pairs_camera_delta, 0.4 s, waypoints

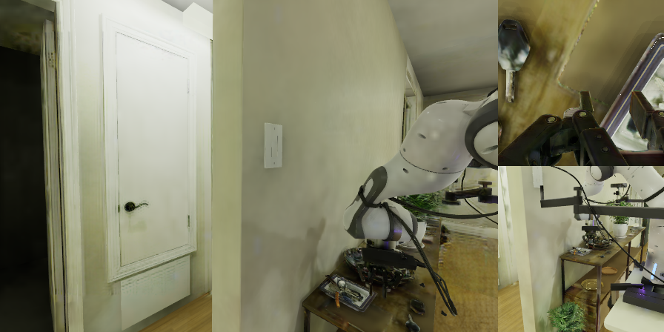R 434 428 696, 0 100 6, -92 -2 39, 36. Camera 531, 1 -100 -5

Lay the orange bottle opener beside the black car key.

position x=-129 y=-14 z=+3 rotation rx=-0.5 ry=-6.6 rz=+0.0 grip=+1
